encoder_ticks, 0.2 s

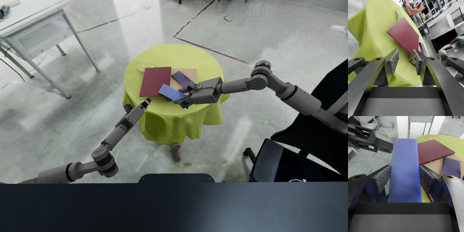R joints -62 73 59 -111 48 56 -3, 485 -12 128, 34 72 -61, 90 -43 0, 57. L joints 77 94 -33 -103 45 64 -125, 481 140 85, 87 -27 -42, 16 -66 74, 31. Torso joints 18. Base. Camera 63 0 656, 52 1 -85, 0 -100 -2
1346,2884,2719,782,2592,2682,2008,57,2927,3120,1670,876,2559,2773,627,31,18,0,0,2048

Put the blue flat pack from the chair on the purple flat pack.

1353,2888,2727,791,2581,2696,2024,15,2927,3120,1670,876,2559,2773,627,32,18,0,0,2048
